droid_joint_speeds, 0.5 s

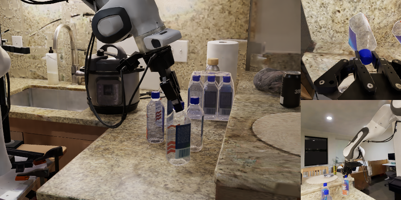R joints -3 -2 2 -133 4 153 -1, 599 -10 87, 38 0 -93, 2 100 0, 30. Camera 662 -967 377, -14 95 -28, 99 15 0

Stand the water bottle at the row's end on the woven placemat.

[-0.01, 0.10, -0.02, 0.68, -0.06, -0.58, 0.05, 1.00]
